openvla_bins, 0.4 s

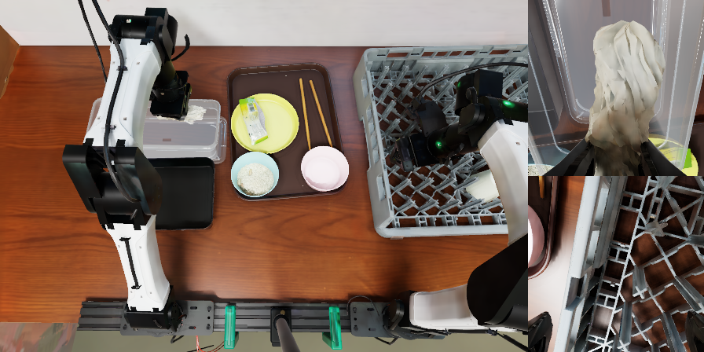R 324 -47 700, -16 13 98, 96 -23 18, 79. L -194 -150 739, 2 30 95, 7 -95 30, 23. Camera 792, 0 -33 -94

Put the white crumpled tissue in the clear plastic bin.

96 121 134 123 113 92 226 127 142 164 121 128 128 0
